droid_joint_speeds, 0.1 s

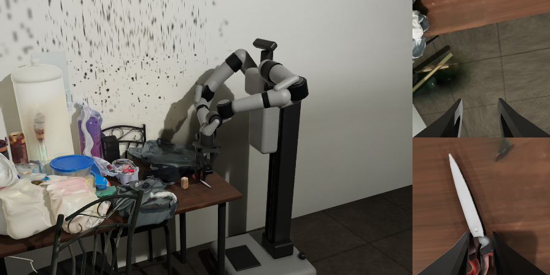R joints -48 4 -85 -84 18 69 -29, 344 64 18, 0 0 -100, 100 0 0, 23. L joints -47 80 -48 -118 -7 20 -74, 410 321 216, 0 0 -100, -100 8 0, 36. Camera 911 1702 867, -32 -88 -34, -94 34 0

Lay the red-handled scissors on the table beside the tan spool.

[0.01, -0.02, -0.01, 0.04, -0.01, -0.03, 0.00, 0.80, 0.00, 0.00, 0.00, 0.00, 0.00, 0.00, 0.00, 0.59]
